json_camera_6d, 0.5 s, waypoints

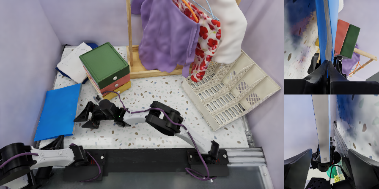R -319 142 939, -97 7 24, 25 52 82, 73. L -403 211 902, -4 -75 66, -31 -62 -72, 3. Camera 973, 1 -48 -88
{"right": {"position": [-0.319, 0.142, 0.939], "rotation": [0.067, -0.849, 0.523, 0.247, 0.522, 0.816], "gripper": 0.073}, "left": {"position": [-0.403, 0.211, 0.902], "rotation": [-0.950, 0.235, 0.208, -0.311, -0.618, -0.722], "gripper": 0.003}}

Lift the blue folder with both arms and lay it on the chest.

{"right": {"position": [-0.318, 0.145, 0.936], "rotation": [0.045, -0.846, 0.532, 0.247, 0.525, 0.814], "gripper": 0.074}, "left": {"position": [-0.407, 0.215, 0.906], "rotation": [-0.962, 0.221, 0.158, -0.265, -0.635, -0.726], "gripper": 0.000}}
